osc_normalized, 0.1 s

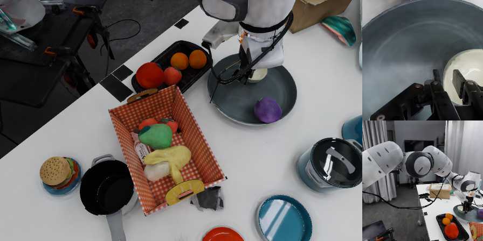R 769 -97 40, 6 13 -99, 45 88 15, 24. Camera 692 -549 577, -12 45 -89, 97 23 -2

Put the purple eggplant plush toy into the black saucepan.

[0.012, -0.032, 0.096, -0.056, -0.051, 0.064, 0.47]
